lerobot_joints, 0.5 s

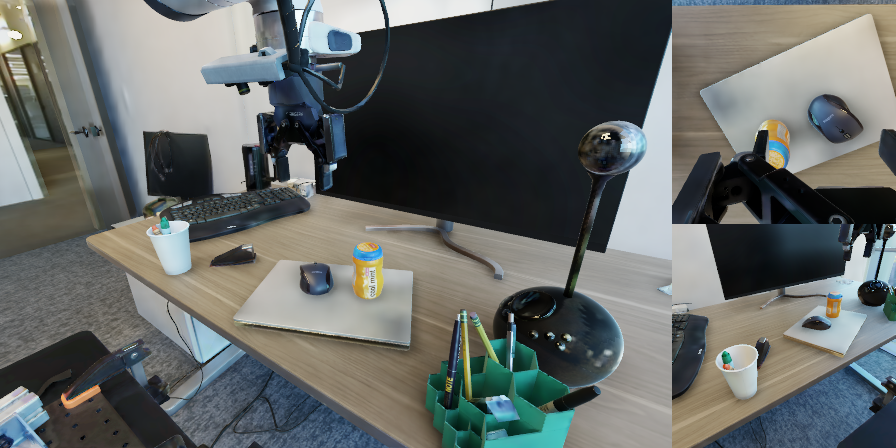R joints -2 12 5 -116 -2 130 1, 594 23 255, 3 1 -100, -5 100 0, 83. Camera 258 -328 383, 70 61 -37, 64 -77 -3
{"j1.pos": -2.4, "j2.pos": 12.2, "j3.pos": 4.8, "j4.pos": -116.4, "j5.pos": -2.4, "j6.pos": 130.4, "j7.pos": 1.1, "grip.pos": 93}

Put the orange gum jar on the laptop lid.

{"j1.pos": -3.2, "j2.pos": 25.7, "j3.pos": 3.3, "j4.pos": -104.4, "j5.pos": -3.7, "j6.pos": 131.1, "j7.pos": 0.4, "grip.pos": 93}
